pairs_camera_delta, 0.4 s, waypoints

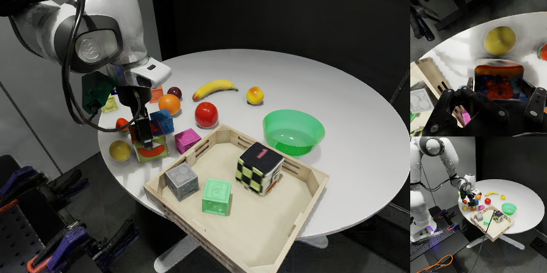R -159 0 612, 1 76 65, -37 -61 71, 88. Camera 461, -2 -75 -66

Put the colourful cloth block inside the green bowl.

position x=+1 y=-1 z=+0 rotation rx=+0.3 ry=+0.4 rz=-0.3 grip=+1
